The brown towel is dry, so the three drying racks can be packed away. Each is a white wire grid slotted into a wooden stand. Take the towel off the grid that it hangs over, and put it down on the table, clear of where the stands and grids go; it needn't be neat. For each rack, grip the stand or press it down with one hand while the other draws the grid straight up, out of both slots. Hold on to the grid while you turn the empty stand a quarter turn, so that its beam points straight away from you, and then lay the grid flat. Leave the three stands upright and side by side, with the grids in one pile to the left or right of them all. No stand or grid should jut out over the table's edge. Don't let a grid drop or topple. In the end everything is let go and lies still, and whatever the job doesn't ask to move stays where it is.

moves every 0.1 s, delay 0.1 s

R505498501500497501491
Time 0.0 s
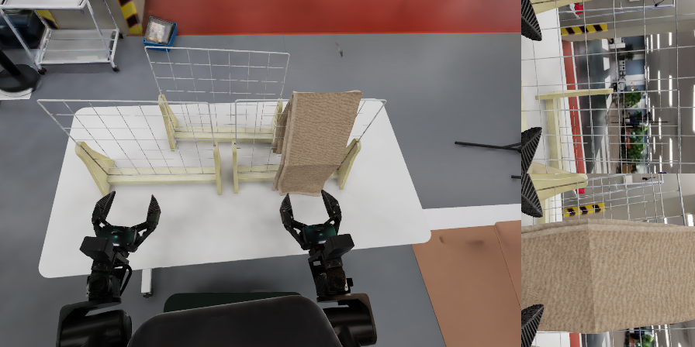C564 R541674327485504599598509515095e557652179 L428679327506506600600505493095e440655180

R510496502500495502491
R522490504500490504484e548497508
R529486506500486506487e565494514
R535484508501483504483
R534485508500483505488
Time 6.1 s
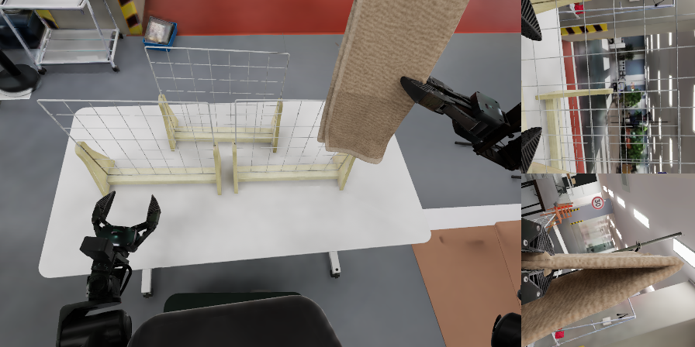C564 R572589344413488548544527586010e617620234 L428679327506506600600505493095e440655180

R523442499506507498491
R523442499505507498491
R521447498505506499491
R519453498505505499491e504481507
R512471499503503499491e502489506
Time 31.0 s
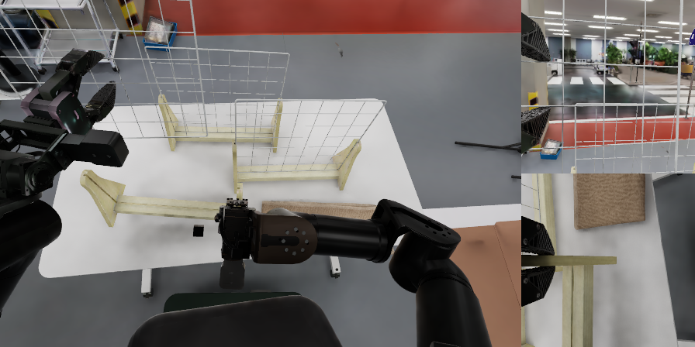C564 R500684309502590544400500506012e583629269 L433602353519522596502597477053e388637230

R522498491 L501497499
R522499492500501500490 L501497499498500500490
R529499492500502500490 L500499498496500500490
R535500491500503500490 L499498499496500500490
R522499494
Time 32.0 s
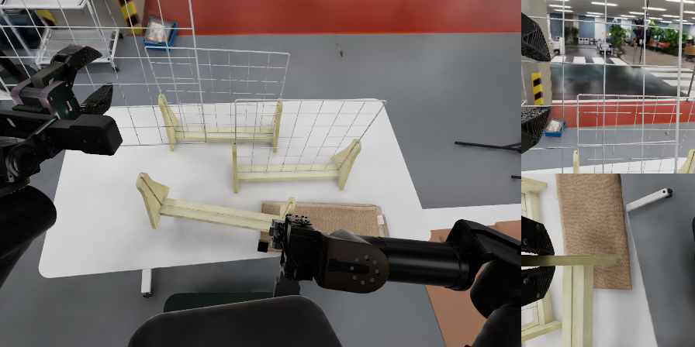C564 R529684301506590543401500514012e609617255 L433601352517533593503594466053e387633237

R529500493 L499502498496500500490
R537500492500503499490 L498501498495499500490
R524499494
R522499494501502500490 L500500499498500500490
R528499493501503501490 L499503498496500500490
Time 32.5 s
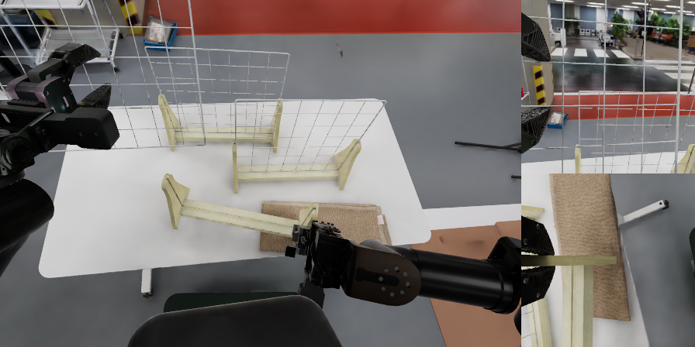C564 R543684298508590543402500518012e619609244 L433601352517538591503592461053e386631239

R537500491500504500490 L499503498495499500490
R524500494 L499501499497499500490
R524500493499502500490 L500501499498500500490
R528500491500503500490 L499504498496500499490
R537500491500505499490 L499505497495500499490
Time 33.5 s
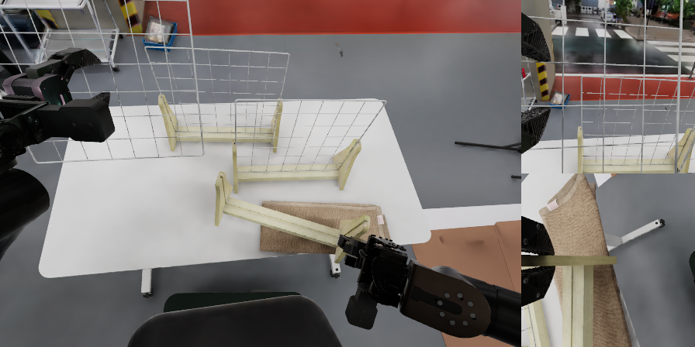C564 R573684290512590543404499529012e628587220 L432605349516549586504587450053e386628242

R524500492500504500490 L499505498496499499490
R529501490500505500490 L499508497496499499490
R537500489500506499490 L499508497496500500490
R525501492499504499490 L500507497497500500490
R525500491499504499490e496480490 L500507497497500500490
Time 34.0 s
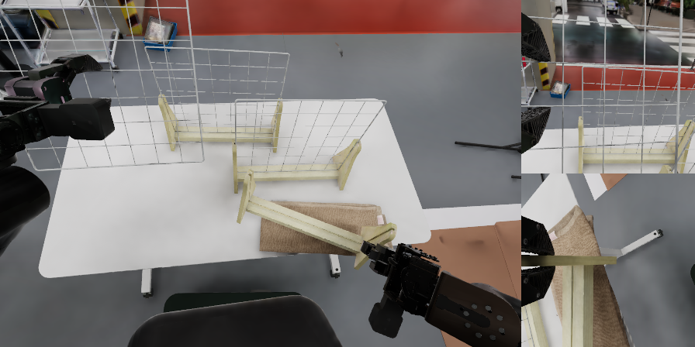C564 R587684286515590542407500536012e628576209 L431608348516554583505583445053e385628243

R529500489500505500490e494475487 L500509496496500500490
R538500487500506499490 L500511495495500500490
R525500490500504500490 L500508497496500500490
R525500489499505500490 L499508497497500499490
R529500487499506500490 L499511496496500499490
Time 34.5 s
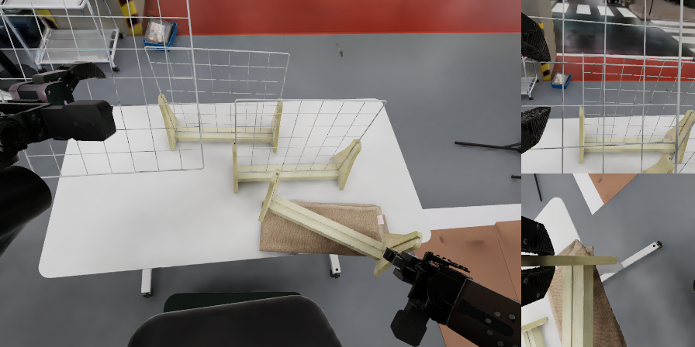C564 R600683281518590540409499542012e625567203 L431611347516558579505580440053e385627243

R537499486500507499490 L499513495496500500490
R524500490500505500490 L499509496497500500490e494495496
R524500488500506500490 L500510496497500500490e494494496
R528499486500507500490 L500510496497500500490
R536498483499508499490 L501513495496501500490
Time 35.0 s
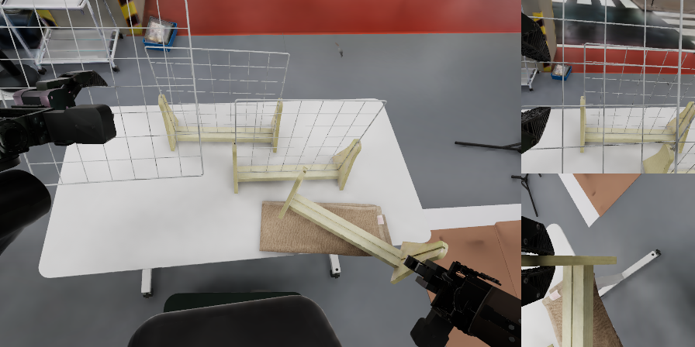C564 R614683275522590538414499551012e622560197 L431616345516562577506577436053e383626241

R524499489500505499490 L500510496497500500490
R524499488500507499490 L499510496497500500490
R528499485500509501490e494488497 L500512495497500499490
R536498483500511500490e493487497 L500514495496500499490
R524498488500507499490 L500508497e496496497
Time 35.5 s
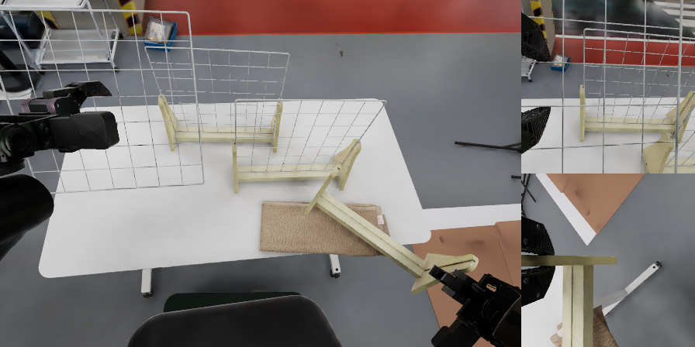C564 R628682268526590535422499562012e619555193 L431621343517566573506574433053e383627239

R523499491500510499490 L500512496497500500490e495496495
R529501490500516500490 L500516494497500500490
R524499494500512499490 L502514494497501500490
R515501503500512500490 L500513495497500500490
R513503509500517500490 L500516494497500500490
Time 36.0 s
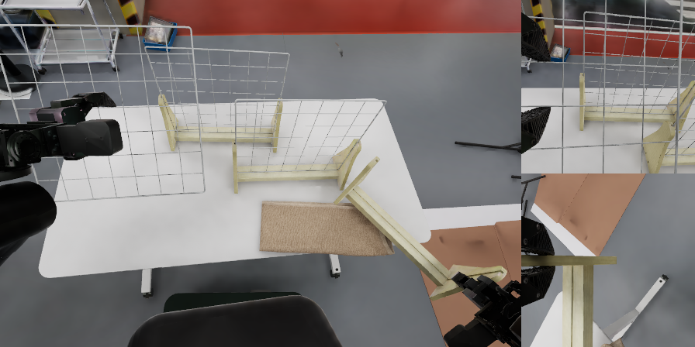C564 R640682263534590528436500577012e619555193 L431627342518569570506570429053e382627237

R510501522501519499490 L500520493496500500490
R501501530501519500490 L500520493495500500490
R493501537502515500490 L500518494496500499490
R490500540502513500490 L500517494497500499490
R489500536501511500490 L500514495497500500490
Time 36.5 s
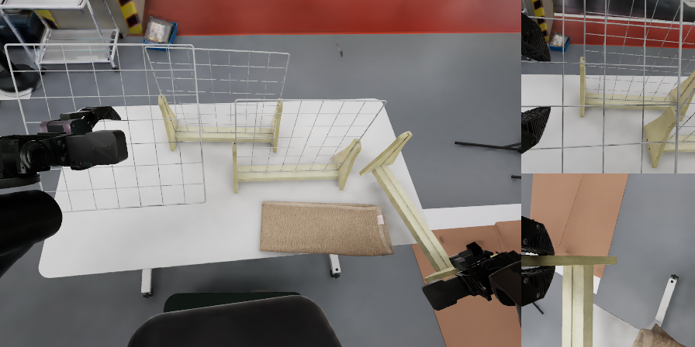C564 R641684273541590515464501593012e625567201 L431636339518573566507566425053e382628234

R489498537502508500490e508523529 L501513495
R489499537502508500490 L500514495497500500490
R489500537501508500490 L500514495497500500490
R492500525500505500490 L500509497
R492499527501503500490 L501510496498501500490
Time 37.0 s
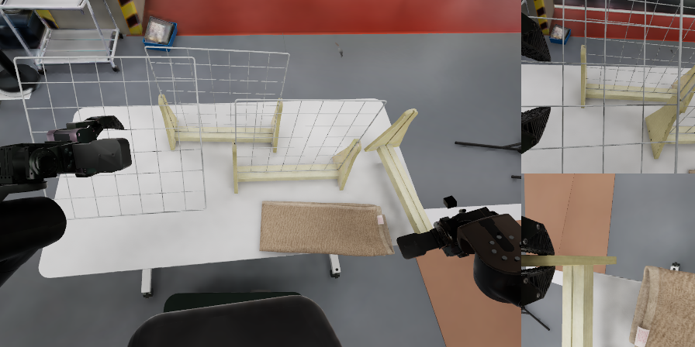C564 R636684290543590509479501598012e628581215 L431641337518575564507564423053e382629232

R492500532501504500490 L501512496498501499490
R488500539502504500490 L499514496497500499490
R493498527501504500490 L499509497
R494500527 L500509496
R494501532501503500490 L501512495498500500490
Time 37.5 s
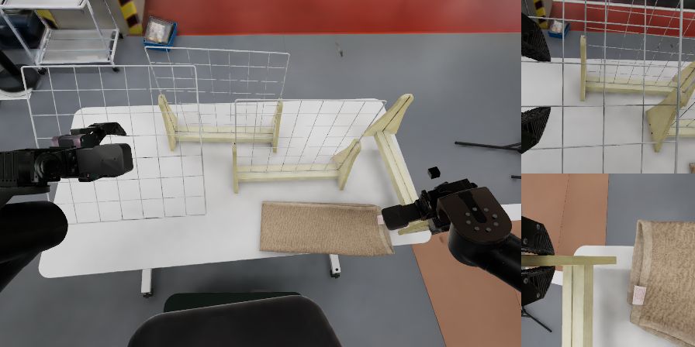C564 R632685304543590506485501599012e628591227 L431646336518576562507562422053e382630230

R490502538501503500490 L501514495497500500490
R494500526 L501509496
R495501526 L501510496498500500490
R495503531501502499490 L501512496498500500490
R491505538 L501514495497500499490
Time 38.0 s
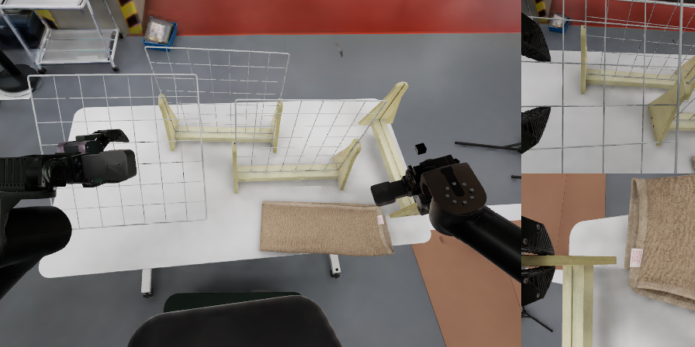C564 R628687318544590505488501599012e624600238 L431651334518578560507560420053e382631228

R495503526 L500510496
R497504525 L500509497
R497507528 L500510497498500500490
R494508529e482517522 L500511496
R496506523500501500490e484514518 L500510496
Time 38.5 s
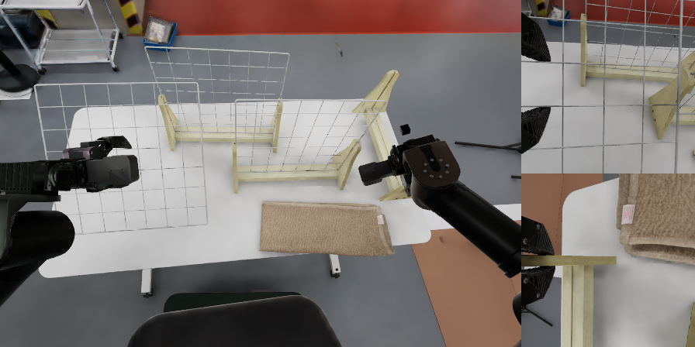C564 R625690333544590505488500599012e617607250 L431656333519580558508557418053e382632227

R498507517 L501508497498501500490
R499506513 L500505498
R499505512 L500504498
R499504510 L500503498
R499503508 L500503498
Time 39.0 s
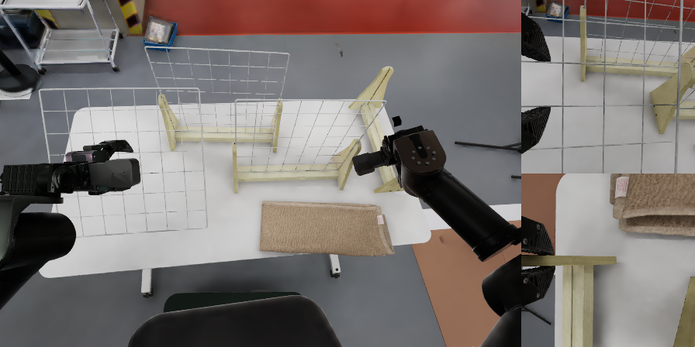C564 R624694340544590504490500599012e611612256 L431659332519581556507556417053e382632226

R500502507 L501502499
R500504505 L501502499
R500506503
R500505501
R500503500
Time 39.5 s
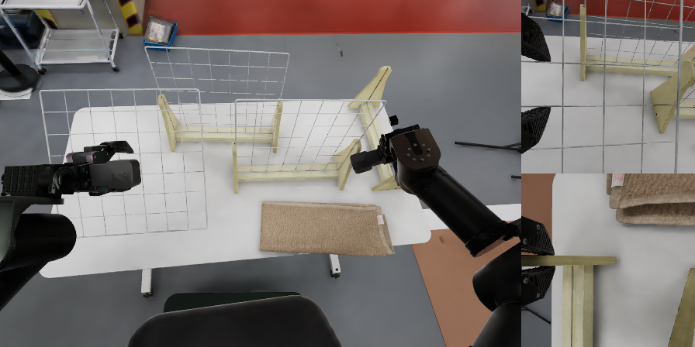C564 R624696342544590505490500599012e609613258 L431659332519581556507556417053e382632225

R500501501
hold
hold
hold
hold
R500500501500500500520 L501507499497500499490
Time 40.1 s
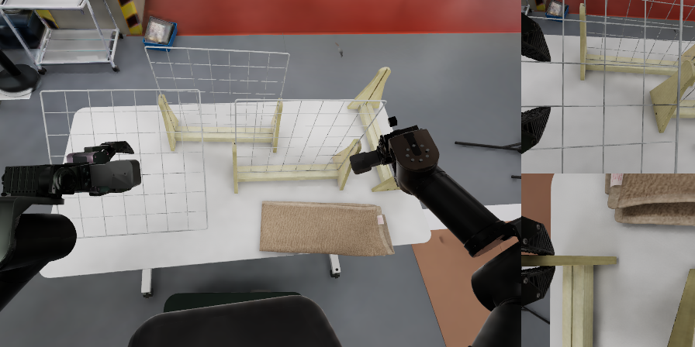C564 R624697342544590504490500599012e609613258 L431659332519581556507556417053e383633226

R500500501500500500520 L502514498494499499490
R499500500500500500517 L504524498490499499490
R499501499500500500508 L506531498487500498490
L505528499489500498490
R498500498 L504527500490500499490
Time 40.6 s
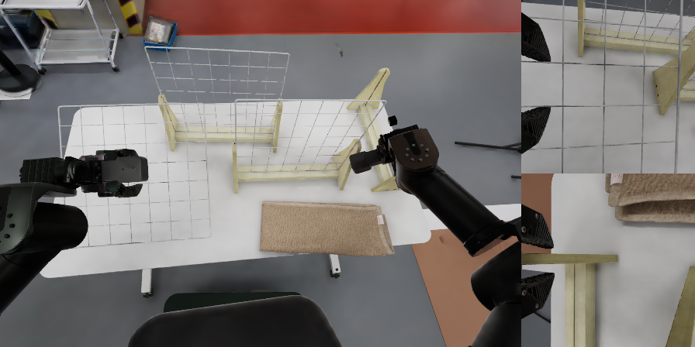C564 R624696343544590505490500599031e608613259 L433671330520588542508542409053e385634230

R495499498 L506532499488500499490
R494499498 L506534498487500499490
R491497498 L506534499488499498490
R487496497 L506534499489499498490
R484496497 L506535498488500499490
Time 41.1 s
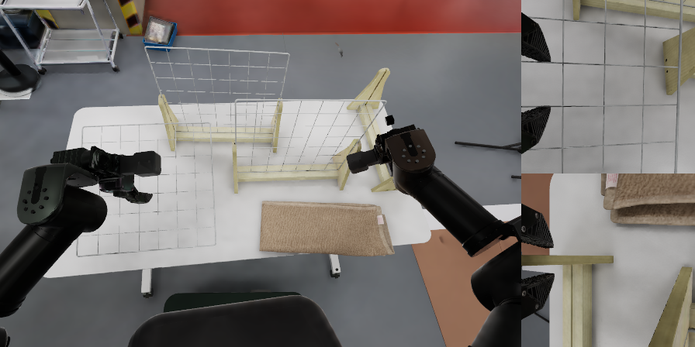C564 R621695342544590505490500599031e608614258 L436688329522595523510521403053e390637237

R489498498 L503521499492500499490
R488498496 L503521500493500499490
R486496493 L504528500492500499490
R485496493 L506532498491500499490e509500515
R490498495 L503521499493499499490e505497512
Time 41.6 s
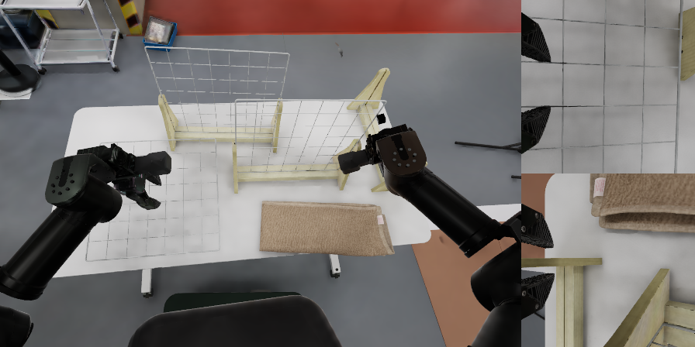C564 R614693341544590505490499599031e608614258 L438703328524597507510505401053e396639243

R492498495 L501516501496499500490
R493498494 L502515501497500500490
R493499494 L503515499496500500490
R495499495 L502511500
R496499496e502494502 L501508501498500499490
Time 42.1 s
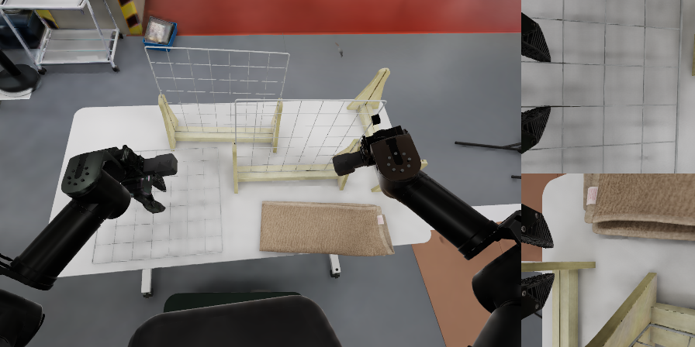C564 R610692339544590505490499599031e609614258 L439712328524597500511497401053e399640247

R498500497e502493503 L501505501
R499498499 L500504501
L501505501
R499499499 L501507500
L501506499
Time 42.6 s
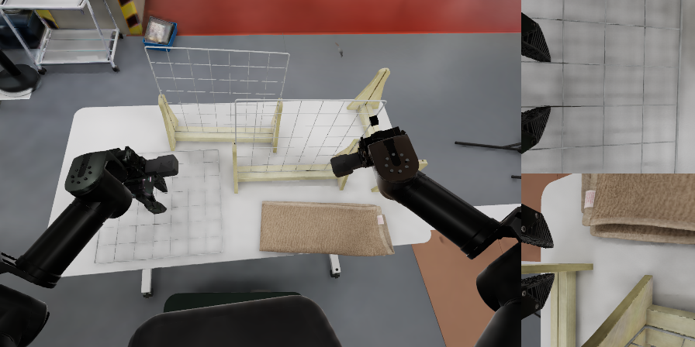C564 R609692338544590505489500599031e609612258 L439715328524597499510496401053e401640248

L501504499
L501503500
L501501500499500500519e498497503
L500500500499500500519e497496502
L498499502500500500516
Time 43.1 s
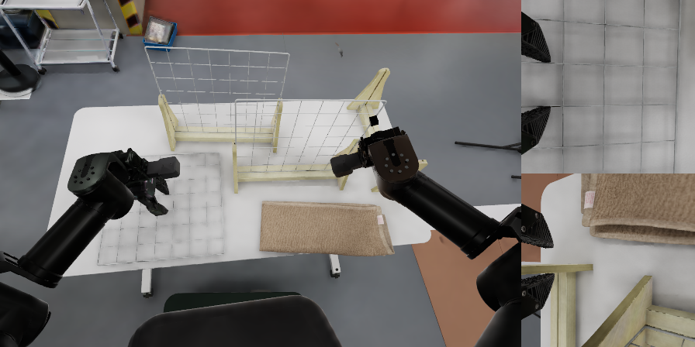C564 R608692338544590505490500599031e609612258 L440717327525597498510495401059e401640248

L499500500500500500508
hold
hold
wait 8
R498500499500498501500 L500494500
R497500499499495501500 L500489500
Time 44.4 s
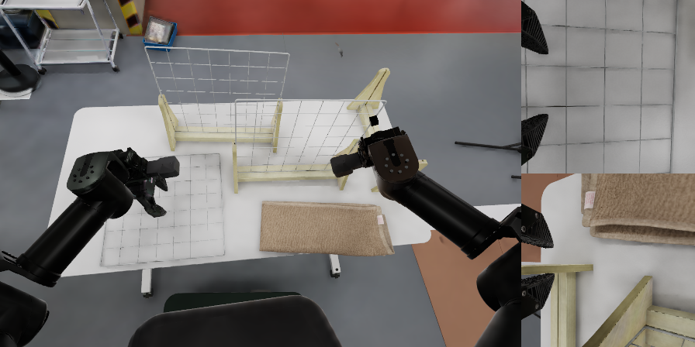C564 R608692337544590505489500599031e610612258 L439716328525597498510495401071e400640248

R493500498499489501500 L503480502503500500500
R490500497499485502500 L506473504505501499500
R489500495498483502500 L515474505511502499500
R489500495497483502500 L521479506515503499500
R488500495498483502500 L528482503517504498500
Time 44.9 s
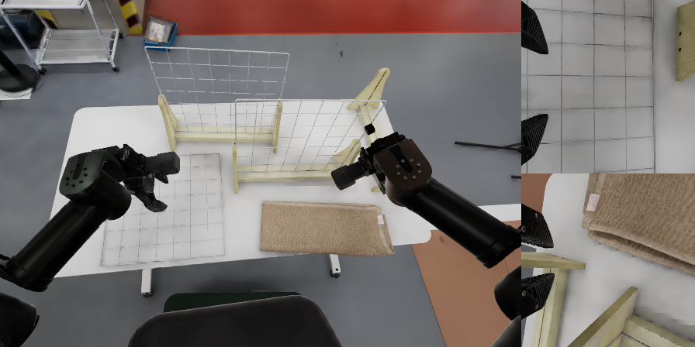C564 R604691336540591512467502594031e614609253 L443705330525596509509507401071e398639245

R488499496498482502500 L528483505518504498500
R488500495498482502500 L529484503518504498500
R488499496498483503500 L528484503519504498500
R488499495498482503500 L529485502518504498500
R489498496498482502500 L529485502518504498500
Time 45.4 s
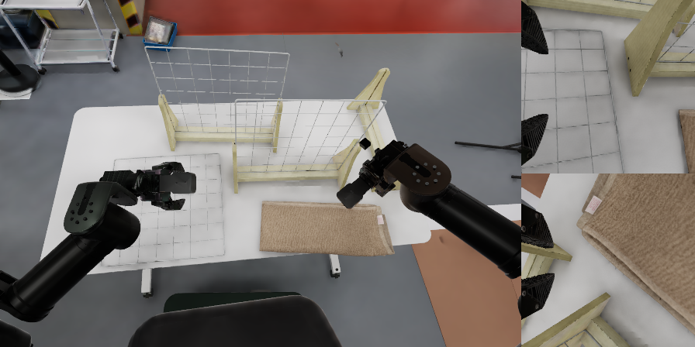C564 R598691334530593520438503578031e618605249 L458696334530587540503541409071e396643236

R489499496498483502500 L530485501518504498500
R488499498499483502500 L530486498517504498500
R489499498499482502500 L531485498517504498500
R489499497498482502500 L531485498518505499500
R492499499498483502500 L531485497518505499500
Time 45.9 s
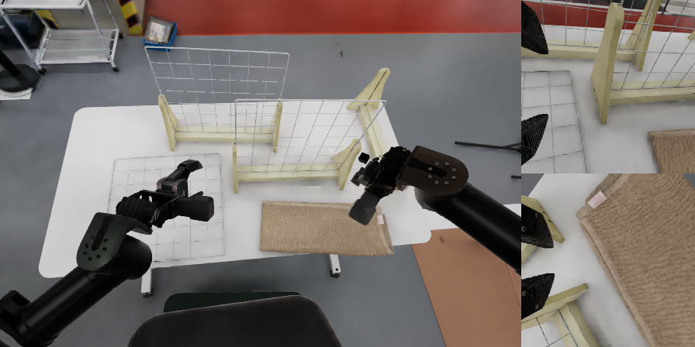C564 R592691332519595525416503554031e620601247 L472686336535567565499570429071e398647227

R492500501498483502500 L531486496517504498500
R492501503499483501500 L531486497517504498500
R491501505499483501500 L531486498517504498500
R491502506498483501500 L530488500517504499500
R492502509499483501500 L530489502518504499500
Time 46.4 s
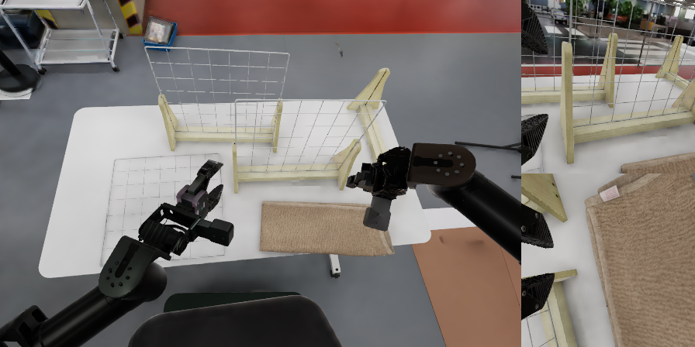C564 R587691332508596527403502524031e619600249 L487675337542539582498590457071e402650222

R493502510499484502500 L529490505517504499500
R495502508499486501500 L525492507514504499500
R497501507499491500500 L518494507510503499500
R497501504499495501500 L514495507508501500500
R498500503500497501500 L513495507508501500500
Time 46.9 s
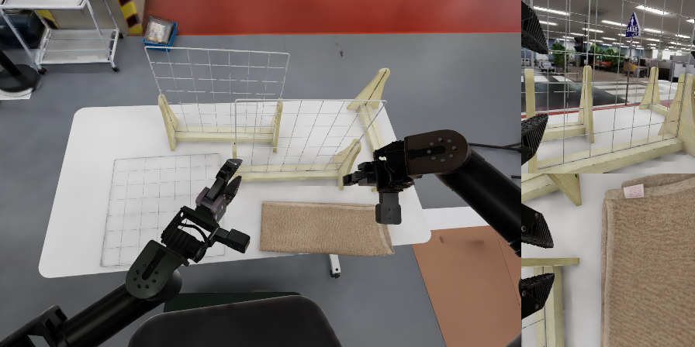C564 R584692336500596526400500500031e616600254 L499670340548516587499599483071e407653223

R499501502500497500500 L512496506507502499500
R497501501 L508498506506501500500
R498500501 L507498505505501500500
R499500501500499501500 L506498503503501500500
L505498503503501500500
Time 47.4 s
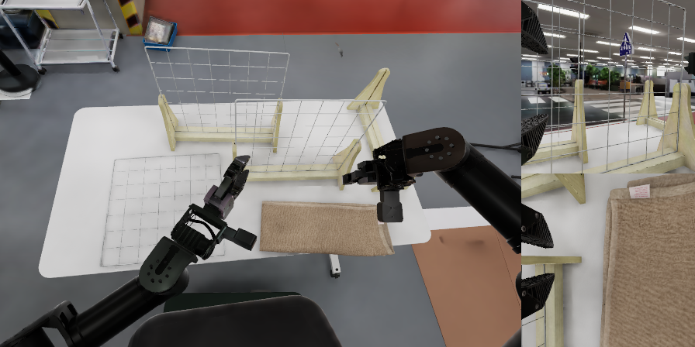C564 R584693337499596526400500496031e615600255 L504667343549505587500600494071e411655226

L506497503504501500500
L506498504504501500500
L505499503
L503500501e505503498
Le504502497
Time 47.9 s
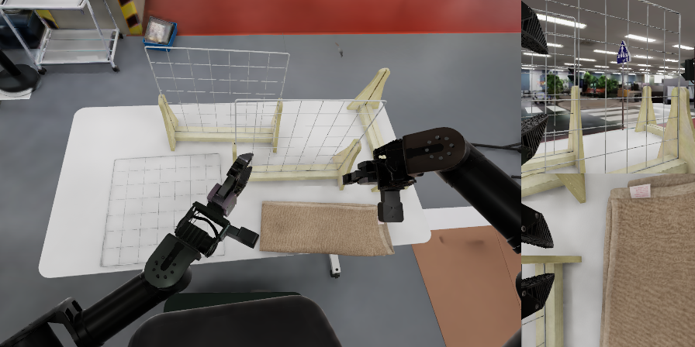C564 R584693337499596526400500496031e615600256 L506666344551500586500600500071e413655228

hold
L499502501
hold
hold
hold
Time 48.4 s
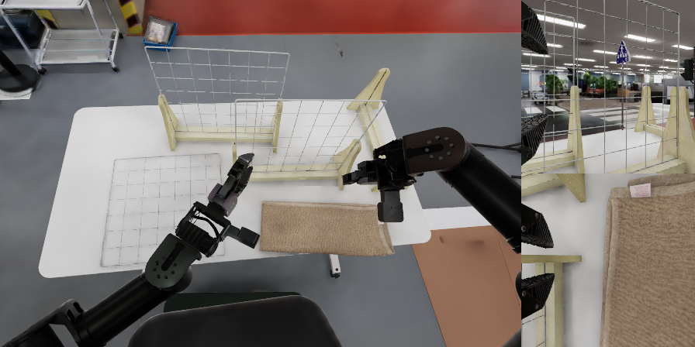C564 R584693337498596526400500496031e615600256 L506666344551500586500600500071e414656227

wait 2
R499502505 L503500505
R499503510 L505500510
R498506518 L509498518
R499507522 L511499521
R499506518 L510498518
R501504514 L508499514
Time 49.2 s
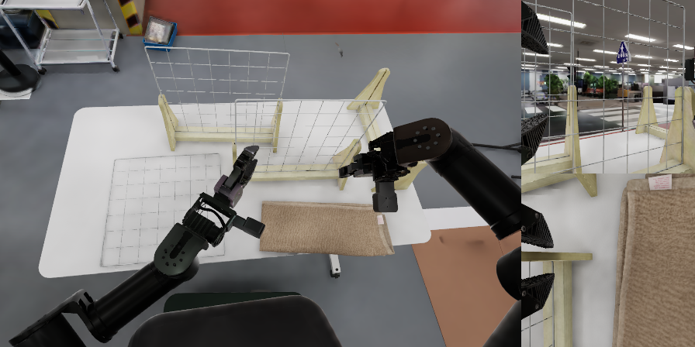C564 R583695345498596527400499495031e610601262 L510666351550500586500600500071e419656232

R501504512 L508499512
R500504511 L507499511
R500503509 L506500509
R501503507 L505500507
R500503506 L505499506
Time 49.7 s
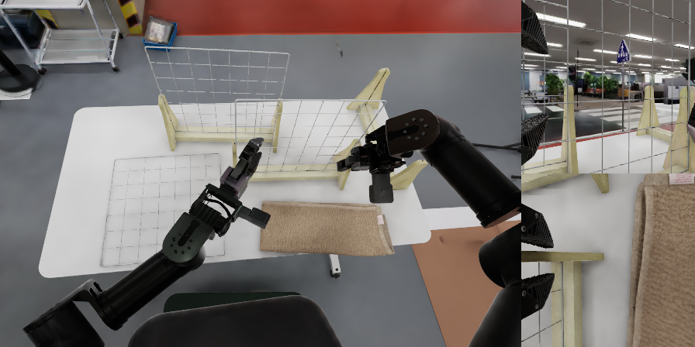C564 R583696350498596527400499496031e606602267 L513666356550500586500600500071e423656237

R500503506 L505499506
R500502506 L505499506
R501502505 L504499505
R501501502500499499468 L502499503500500500460
R501501500499499499468 L501499501500500500460
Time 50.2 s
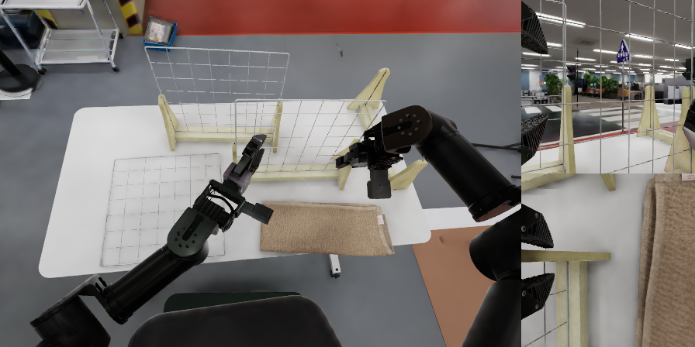C564 R583697353498596527400500496027e603602269 L514666359550500586500600500068e425656239

R500501500499500500478 L501500500500500500466e497497505
R499501500500500500488 L501501500500500500477e497497505
R499501500500500500488 L502501499500500501477
R499501500500500500488 L501501499500500500477
hold
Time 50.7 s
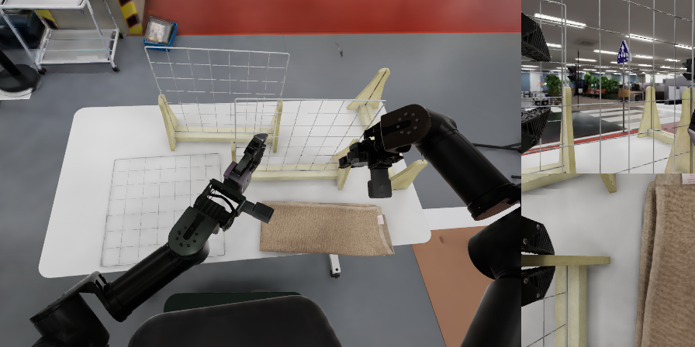C564 R583697354499597526400500495012e602602270 L515666360550500587500600500053e424655240

hold
hold
hold
L501498499
L500494499
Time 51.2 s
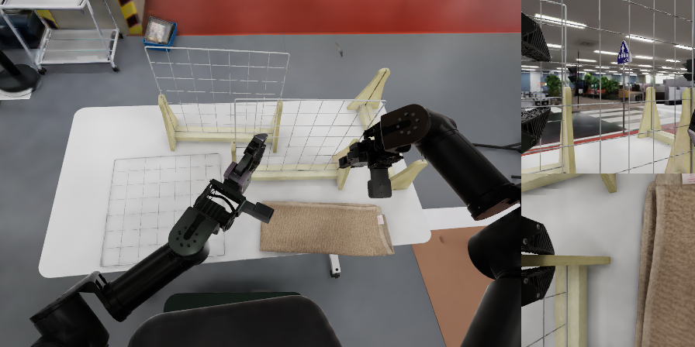C564 R583697354499597526400500495012e602602270 L515666359550500587500600500053e424655240

L501481500
L501468500
L501450501
L501440501
L501434501503500499490
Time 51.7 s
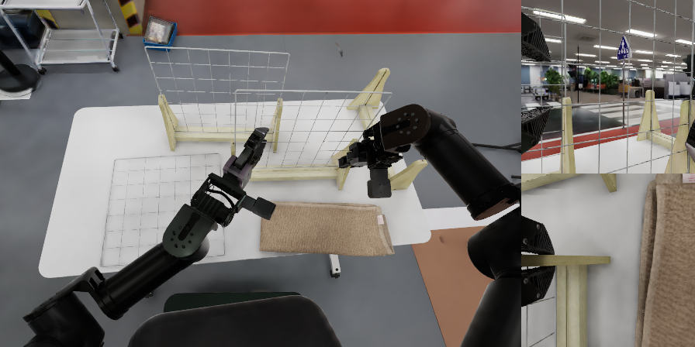C564 R583698354499597526400500495012e602602270 L514656359550503586498600497054e422654242

L501433501503500499490
L500432501504500498490
L499433501504500498490
L498434502503500498490
L498433502503500498490
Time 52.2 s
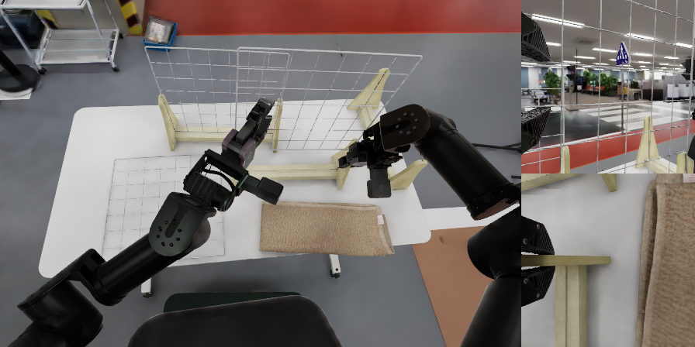C564 R583698354499597526400500495012e602602270 L515628359551503586498600497054e421650248

L497440502503499499490
L497448502503499499490
L497466502503499499490
L496479502
L496490502
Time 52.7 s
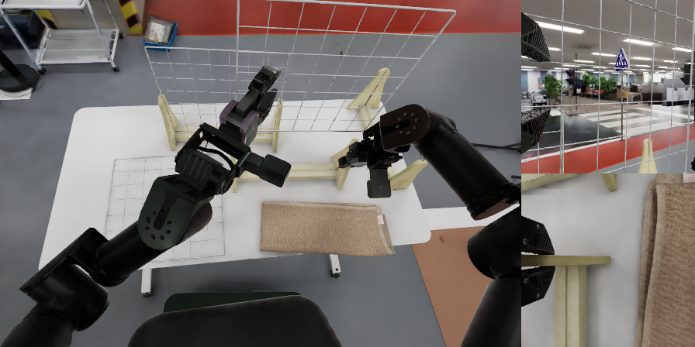C564 R583698354499597526400500495012e602602270 L516609359551502586499600499054e423646256

L497490501
L497491501
L497492501
L497492501
L497492501
L497494501
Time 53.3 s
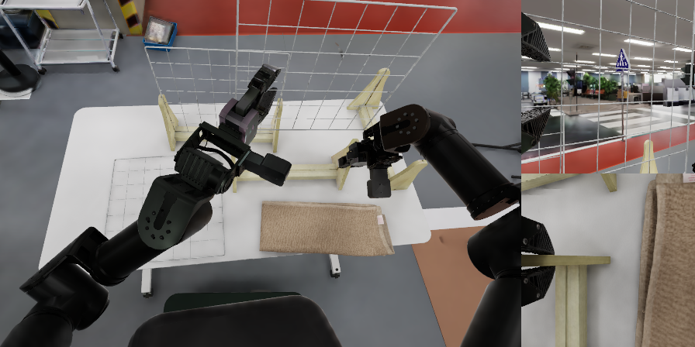C564 R583698354499597526400500495012e602602270 L515607359551501586499600499054e423646256

L498496501
L499498501
hold
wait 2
R501496497 L492498498497500499490
R501492496500501500490 L485496496495500499490
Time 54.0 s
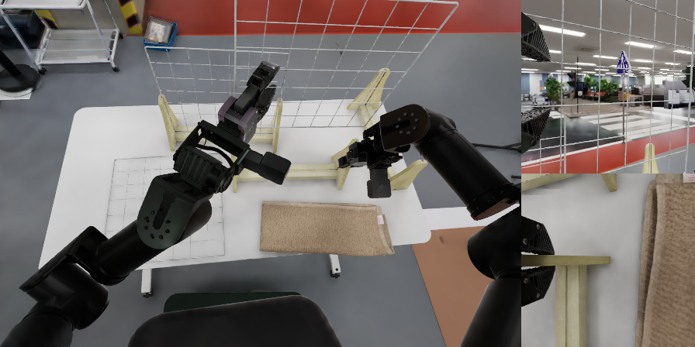C564 R583698353499597526400500495012e603602269 L514606359550501586499600499054e423646256

R502486489501505500490 L474492493494499499490
R503481484502508500490 L468492491492498499490
R503480483501507501490 L467490490492498498490
R502481480501508501490 L467491490492499498490
R504481476502511501490 L465494491492499499490
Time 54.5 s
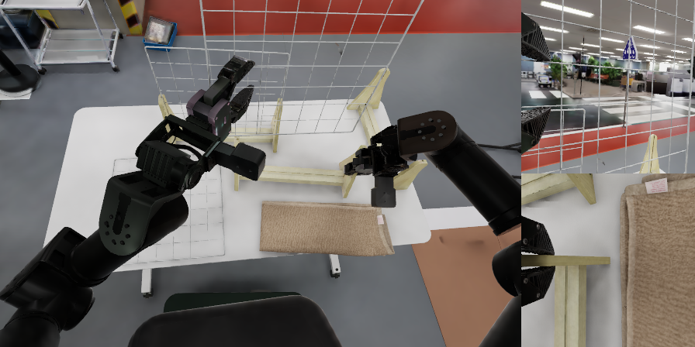C564 R585692344502597525400501506012e611601261 L501603355549512586502599485054e416644255

R506483471502512501490 L463494492493499499490
R503488482501507501490 L475496494496499499490
R503489482501507501490 L474498495496499499490
R506487477502511500490 L470502492493500499490
R510486472501512500490 L462499492494499500490
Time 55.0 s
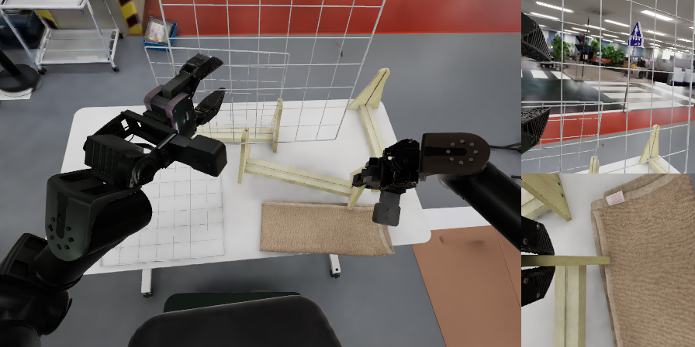C564 R588687331506597525403500524012e620598248 L486601352549521585504596474054e407642252

R503490482501507501490 L475498495496499500490
R505491485501508500490 L475501495496499500490
R508490480501511500490 L470505492494500499490
R511489476501512500490 L462505493494499500490
R506492484501508500490 L473503496497499500490
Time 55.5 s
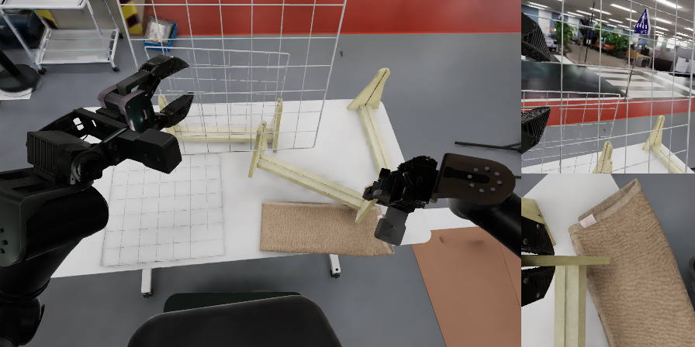C564 R593683318511597523409500542012e625593236 L471602348549529582505593464054e398639246

R504494488501508500490 L474505495497499500490
R505494488501511500490 L470509492494500500490
R508493486501512500490 L463509493493499500490
R504494491501508500490 L474506496496499500490e495501487
R503495497501508500490 L474510496496499500490e496503485
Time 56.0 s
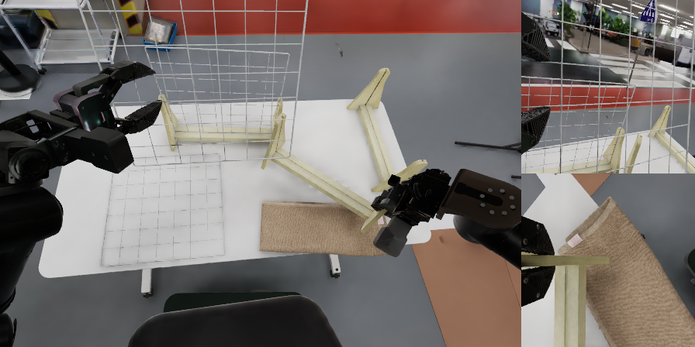C564 R596681310515597521418500557012e628590228 L457604345548535580505590457054e391638238

R502496500501511500490 L471515493494500499490
R503496500501512500490 L463516494493499499490
R500496501501508500490 L475511496495499500490
R498497506501508500490 L476514496495499500490
R497498511501511500490 L475520492494501500490
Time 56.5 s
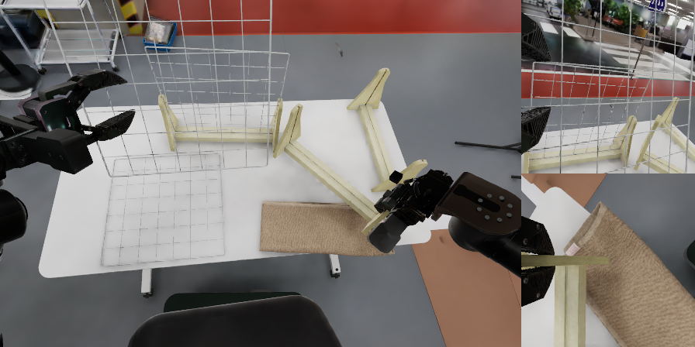C564 R598681309519597518429501570012e628590228 L444610342549541577506586450054e389638231

R495498514501512500490 L468524493492499500490
R497497511501508501490 L478516495494499500490
R494498516501508501490 L481518495495500499490
R493499523502512500490 L479525493493500499490
R489500527502512500490 L474530492491499499490
